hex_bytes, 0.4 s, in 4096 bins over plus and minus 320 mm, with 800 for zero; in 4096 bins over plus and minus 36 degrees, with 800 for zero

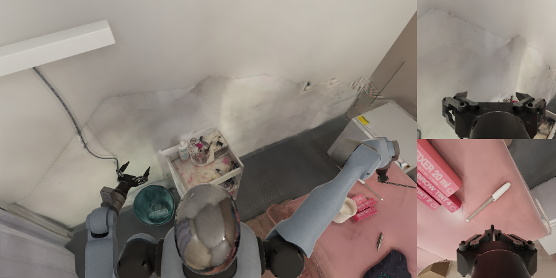R 805 1080 464, 49 86 -9, 18 1 98, 6. L -336 971 513, 26 27 93, 96 -3 -26, 103. Camera 1398, -2 83 55, 100 2 0

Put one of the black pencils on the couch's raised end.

83C7F68828008017FFFFF800800800800800800000
